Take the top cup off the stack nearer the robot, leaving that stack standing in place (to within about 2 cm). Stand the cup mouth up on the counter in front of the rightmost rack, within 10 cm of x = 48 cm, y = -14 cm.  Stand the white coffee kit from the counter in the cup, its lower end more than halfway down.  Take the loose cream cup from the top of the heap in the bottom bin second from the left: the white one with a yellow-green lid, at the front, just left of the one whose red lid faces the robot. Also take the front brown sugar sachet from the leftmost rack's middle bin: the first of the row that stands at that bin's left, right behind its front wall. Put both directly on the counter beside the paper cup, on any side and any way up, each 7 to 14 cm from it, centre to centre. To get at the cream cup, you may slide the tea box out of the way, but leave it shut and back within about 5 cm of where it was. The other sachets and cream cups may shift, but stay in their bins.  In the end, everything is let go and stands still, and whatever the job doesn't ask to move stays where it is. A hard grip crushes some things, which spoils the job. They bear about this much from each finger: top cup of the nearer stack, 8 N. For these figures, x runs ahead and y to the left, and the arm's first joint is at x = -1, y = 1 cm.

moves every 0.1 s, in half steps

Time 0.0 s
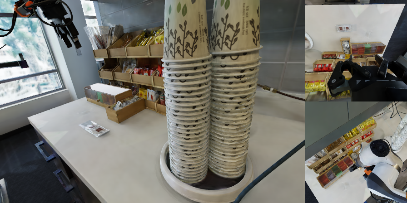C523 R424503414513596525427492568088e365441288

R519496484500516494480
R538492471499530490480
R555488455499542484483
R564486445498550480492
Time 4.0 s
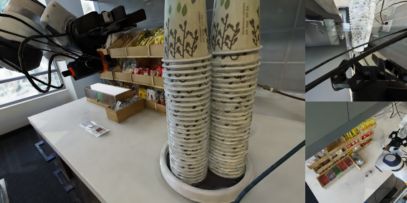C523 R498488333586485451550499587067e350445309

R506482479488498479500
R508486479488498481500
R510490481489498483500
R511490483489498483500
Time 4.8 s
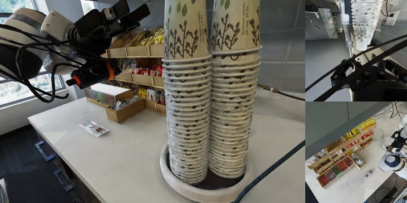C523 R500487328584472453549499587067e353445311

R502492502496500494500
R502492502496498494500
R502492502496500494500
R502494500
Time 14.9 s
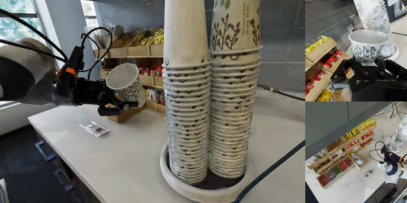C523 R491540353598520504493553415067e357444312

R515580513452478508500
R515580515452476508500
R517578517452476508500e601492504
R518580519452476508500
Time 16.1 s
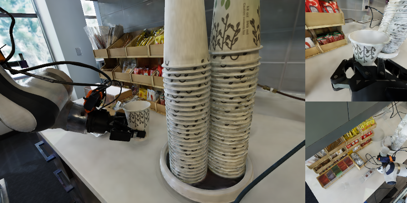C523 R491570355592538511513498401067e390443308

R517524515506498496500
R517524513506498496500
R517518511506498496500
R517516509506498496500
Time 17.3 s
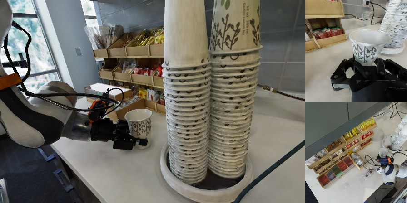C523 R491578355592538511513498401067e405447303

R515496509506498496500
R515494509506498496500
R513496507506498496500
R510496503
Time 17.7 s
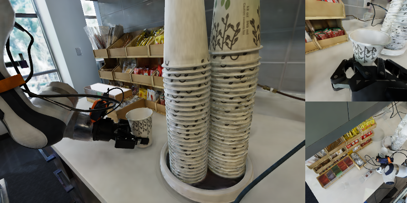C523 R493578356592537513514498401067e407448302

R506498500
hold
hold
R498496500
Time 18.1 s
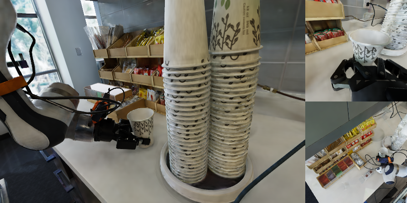C523 R494578356592536513514500401067e408448301

R498496500
R498496500
R498496500
R498496500
R498496500
R498496500
R498496500
R498496500
R498496500
hold
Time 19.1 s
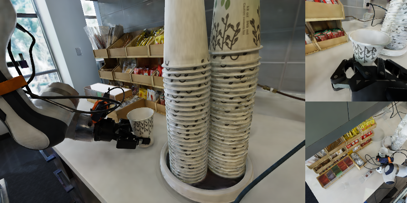C523 R494578356592536513514500401067e408448301

hold
hold
R496502498
R496502498
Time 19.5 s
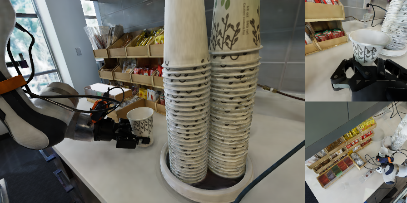C523 R494577356592536513514500401067e408448302

hold
hold
hold
hold
R500500500500500500520
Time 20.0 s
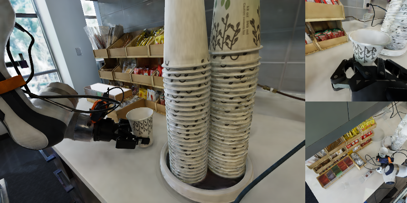C523 R493578356592536513514500401067e407448302

R500500500500500500520
R500500500500500500517
R500502500500500500509
hold
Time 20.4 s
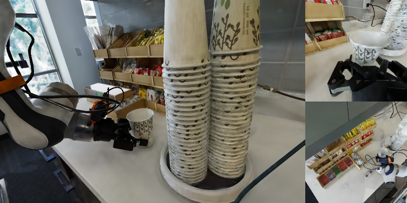C523 R493578356592536513514500401088e407448302

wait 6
R472494496
R443490493
R427484490
R417466489500512504484
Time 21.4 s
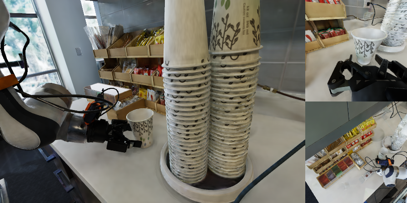C523 R487578356592537514515501401086e402446304

R413452491501522510484
R431450496501520508487
R446436506503526510500
R456432508503534514500
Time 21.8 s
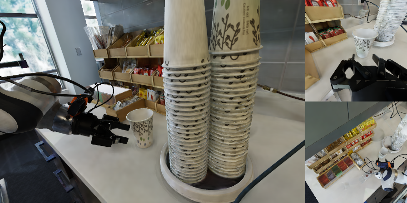C523 R476574355590544503502502400071e381443312

R461432513504544520500
R466428527506544524500
R467430537508542525500
R467434539508540529500
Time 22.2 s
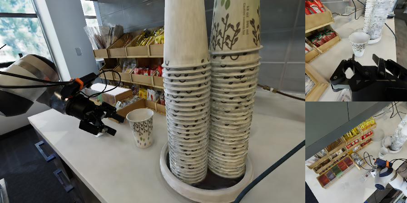C523 R471565356583553481476503403071e362444315

R465444539511538533500
R463454541513534537500
R463466539515532541500
R461476539518530545500
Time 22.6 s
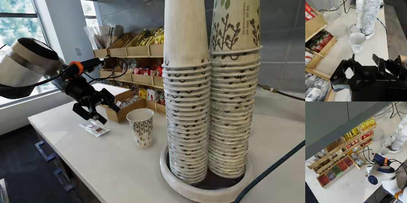C523 R465558360569566470456505410071e356444310

R461488541520526549500
R459498543522522552500
R458510548524518554500
R458516550527514556500
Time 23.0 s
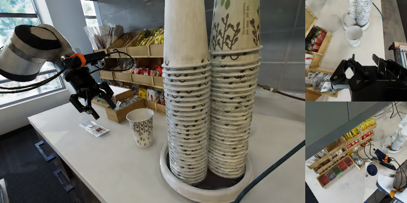C523 R460557362552580470444505417071e358443306

R458524552531510556500
R460526551533506556500
R462530551534504553500
R462530553536500551500
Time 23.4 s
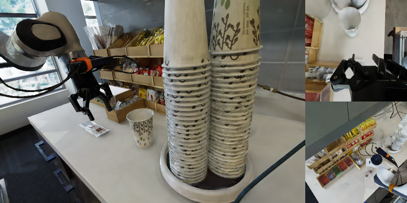C523 R452561367525595481437501422071e363441304

R476520546527498538500
R480518548529498534500
R484514547529498530500
R484514547529498530500
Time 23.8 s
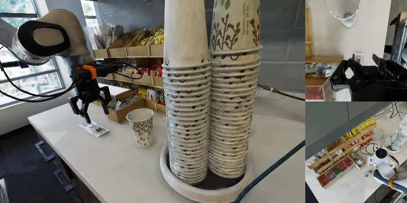C523 R448565369508599491435499424071e367441302

R495508543524496522500
R499506540522496518500
R499506540521496516500
R497506540522496518500
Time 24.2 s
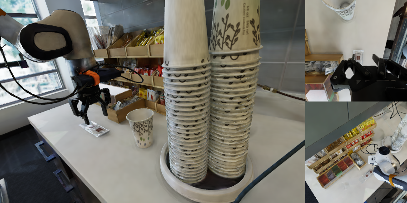C523 R445566371500600498434498425071e370441302

R497506540522496518500
R499506540522496518500
R503502536519496514500
R507500534515496509500
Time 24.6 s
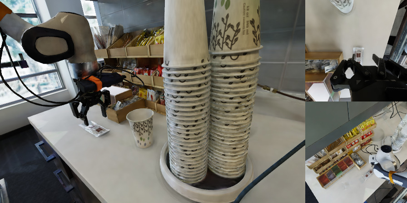C523 R443568373491600504434497425071e372441302

R510496529512496505500
R510494529510496503500
R510492527510496503500
R512492527510496503500
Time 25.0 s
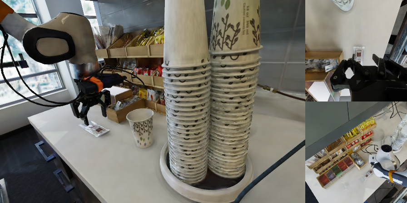C523 R443568374490599506434498425071e373441302

R512494523508496501500
R509498515506496502500
R505500508
R502502504
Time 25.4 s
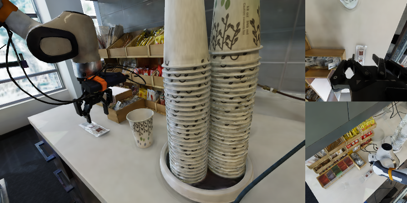C523 R444567376488599509435499424071e375441303

hold
hold
hold
hold
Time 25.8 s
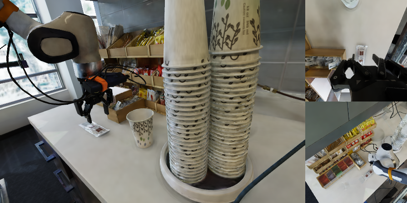C523 R445568377489599509436500423071e376441303

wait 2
R498528498
R496554498
R494580498
R492598501
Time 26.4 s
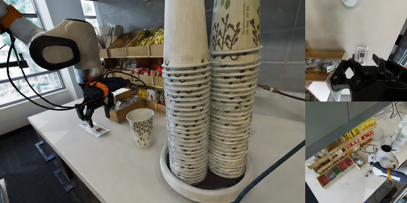C523 R445574377490599510435501424071e379441305

R492582501
R492562503
R496542502
R498528502
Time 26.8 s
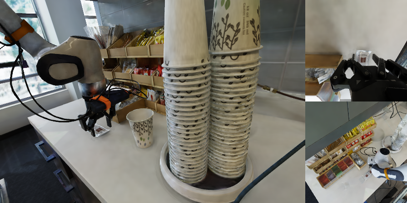C523 R444583377488599511435500424071e386442308

R498518500
R498510498
R498506496
R500504496
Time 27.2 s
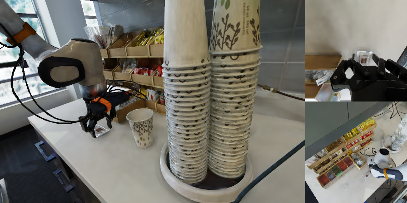C523 R444584378488599511435500424071e388443309

R500504496
R500504496
R500504496
R500502496
R502502496498502498460
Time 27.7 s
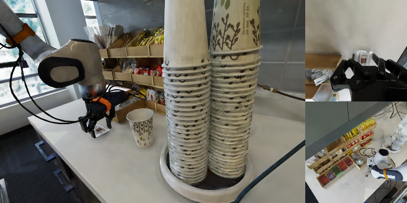C523 R443585378489599510436500423071e388443309

R504500496498504498460
R504500496498502498460
R502500496500502500460
R500500498500500500460
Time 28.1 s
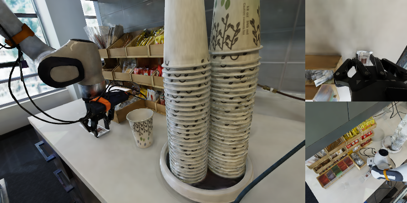C523 R443585377490599509435500424049e387443309

R500500498500500500460
R500500498500500500460
R500500498500500500460
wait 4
R503454494
R505408488
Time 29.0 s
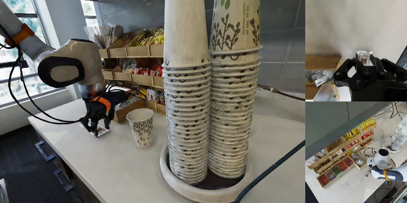C523 R444585377490599509435500424049e387443309

R516364481495498492490
R522332476493494485490
R534332473486490473490
R540346469479488464490
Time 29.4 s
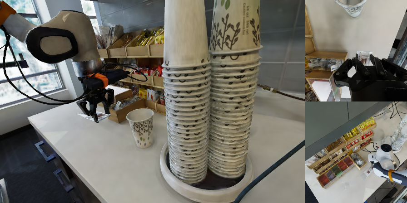C523 R450564375500600505437504422049e373441303

R542364469475488460490
R544376470474488458490
R546384470474488458490
R550388470472488458490
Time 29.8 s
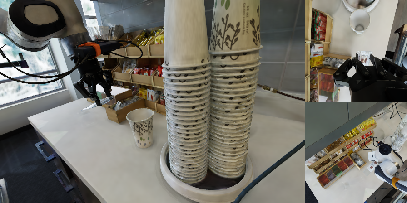C523 R458548372523597495445509417048e361442299

R554394468472490456490e445510488
R556398467472490456490e451510492
R558406467474490456490
R560412467474490456490
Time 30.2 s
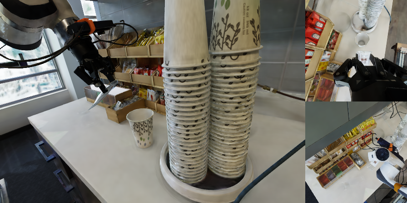C523 R467535367545588485453509412048e354443299

R564418467474490456490
R568422470476490454490
R570428470478488454490
R570434468478488452490
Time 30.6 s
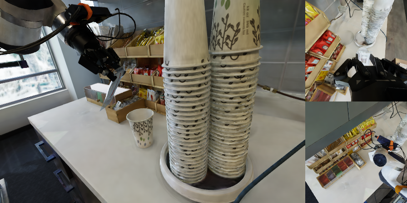C523 R478525363565572478461507408048e350444302

R569440464478488452490
R569444462478488452490
R546458472485492465490
R542460474487494469490
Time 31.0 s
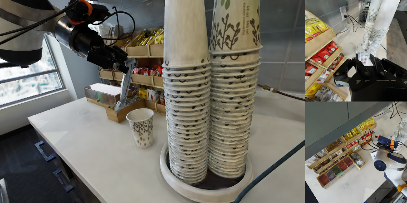C523 R488520359580555476469504405048e347446308

R538458477489494469490
R540454479489494469490
R529462482492498477490e484512525
R525464484494498478490
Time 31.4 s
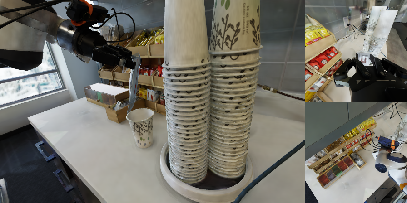C523 R493517356587543476473501404048e345448313

R521464490496498480490
R521464490496498480490
R521466490497498482490
R519466490497498482490
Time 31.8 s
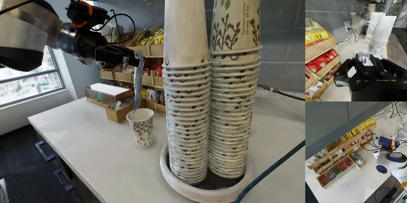C523 R496515355590537476475500403048e345448315

R519466492497498484490
R519466492497498484490
R518466495499500484490
R514468499501500488490
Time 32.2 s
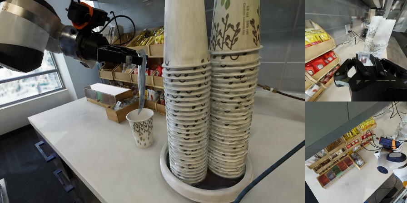C523 R498514353592531477476498403048e345449318

R510468501503500490490
R506468503503500492490
R506470503503502492490
R506470503503502494490
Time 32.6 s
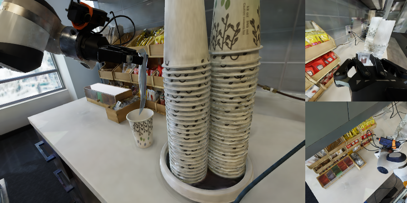C523 R499514353593530477477498403048e345450319

R506472503503502494490
R506474503502502494490
R504480502
R502490500
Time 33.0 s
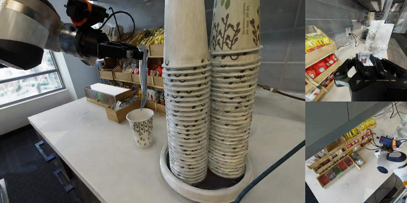C523 R499510354593527477476500403048e344450319

hold
hold
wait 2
R498528498
R494556497
